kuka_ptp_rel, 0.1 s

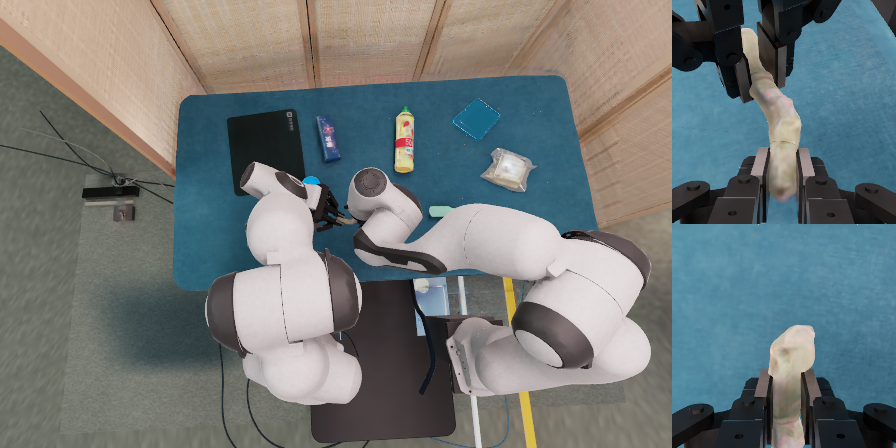R joints 15 12 26 -136 -9 146 82, 379 89 116, 0 0 -100, -98 -20 0, 14. L joints -16 10 21 -144 -53 118 108, 382 153 104, -21 -68 -71, -96 29 0, 13. Camera 125 168 1183, 22 -1 -98, -5 -100 0

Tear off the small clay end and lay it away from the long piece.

R: PTP_REL {A1 -0.29, A2 -0.51, A3 0.03, A4 -0.68, A5 0.34, A6 0.25, A7 -0.50}
R: GRIP(0.4)
L: PTP_REL {A1 0.31, A2 0.22, A3 0.24, A4 0.28, A5 0.30, A6 -0.30, A7 0.20}
L: GRIP(0.4)
